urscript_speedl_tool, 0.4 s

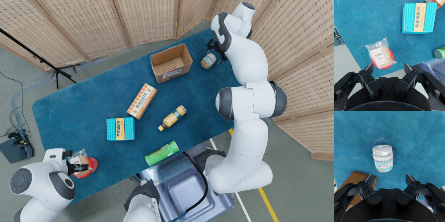R 286 977 521, -25 93 -28, 72 -2 -70, 85. L -423 857 -102, -2 100 0, 100 2 6, 85. Camera 1101, 0 98 19, 100 0 0

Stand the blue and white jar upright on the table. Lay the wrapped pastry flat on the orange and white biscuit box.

speedl(in_tool([0.053, -0.020, 0.006, -0.01, -0.05, -0.06]), a=5) # right
rq_move(0) # right
speedl(in_tool([-0.010, -0.042, 0.026, -0.02, 0.01, -0.39]), a=5) # left
rq_move(0) # left
